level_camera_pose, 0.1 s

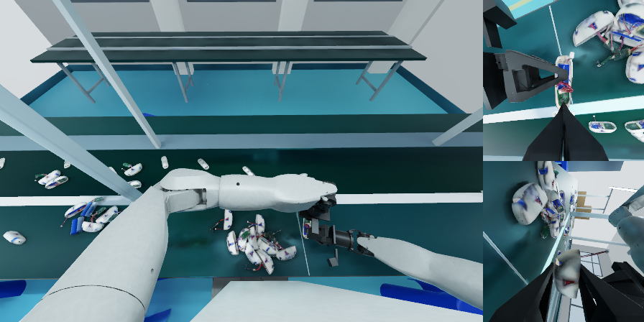R 277 695 132, -95 20 25, -21 -98 -1, 37. L 278 651 179, 11 99 -5, -96 12 26, 0. Base. Head 0 54. Camera 791, 0 81 58, 100 0 0
R569674283405520525479402499037 L569663295511599495404512526000 B500500500 E500500

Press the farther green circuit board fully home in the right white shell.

R569673283405519525480402499000 L569664294512599503404511526000
